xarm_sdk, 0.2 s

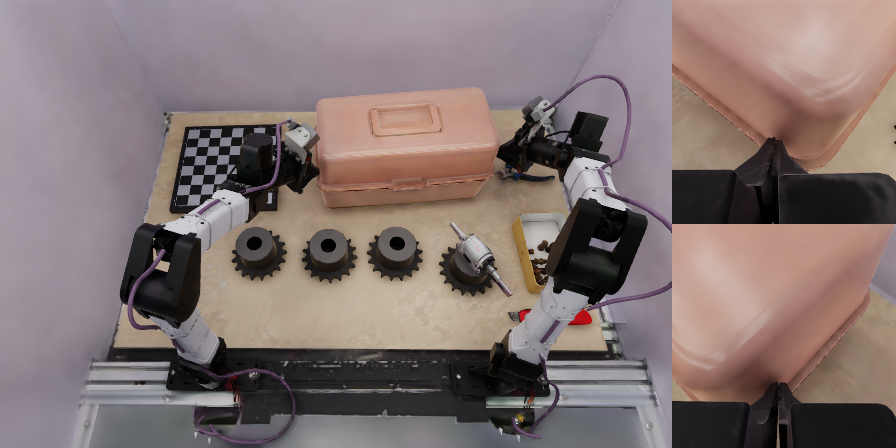R 488 -334 159, 63 70 -35, 74 -67 -1, 0. L 438 94 150, 63 -67 -40, -72 -69 4, 0. Camera -145 12 977, 47 3 -88, 2 -100 -3
right.set_servo_cartesian([488.3, -334.3, 158.9, -177.9, -69.3, 45.8])
right.set_gripper_position(0)
left.set_servo_cartesian([438.0, 93.6, 150.1, 173.9, -66.5, -40.4])
left.set_gripper_position(0)

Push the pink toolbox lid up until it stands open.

right.set_servo_cartesian([481.3, -296.0, 206.4, -173.7, -72.4, 46.9])
right.set_gripper_position(2)
left.set_servo_cartesian([444.2, 69.8, 211.3, 176.6, -71.6, -46.1])
